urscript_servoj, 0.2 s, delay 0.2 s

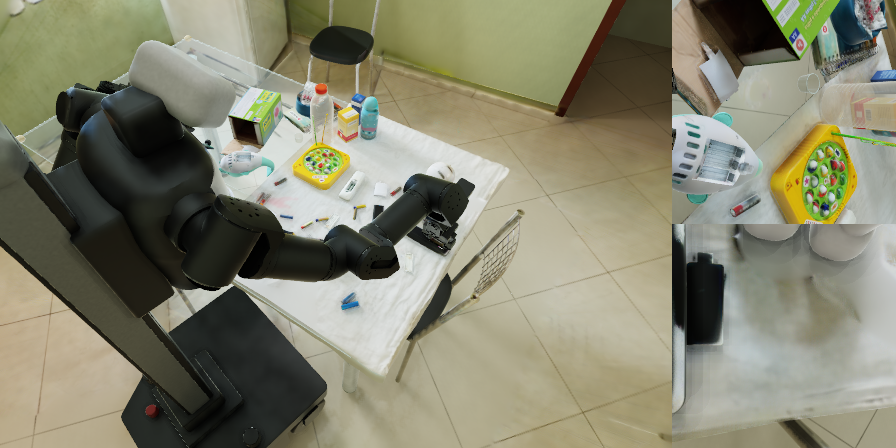R joints -50 -12 10 -53 9 74 30, 613 -305 29, 34 10 -94, 14 -99 -5, 42. L joints 33 8 61 -139 1 45 -78, 260 453 209, 74 -31 -60, -37 -93 2, 18. Camera -128 -625 1090, 42 44 -80, 73 -68 1
servoj([-0.8734, -0.2064, 0.1686, -0.9201, 0.1527, 1.2903, 0.5231]) # right
rq_move(140) # right
servoj([0.5837, 0.1474, 1.0689, -2.4246, 0.0137, 0.7908, -1.3532]) # left
rq_move(205) # left

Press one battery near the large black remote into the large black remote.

servoj([-1.0572, -0.1723, 0.2371, -0.5843, 0.1584, 1.2114, 0.5366]) # right
rq_move(255) # right
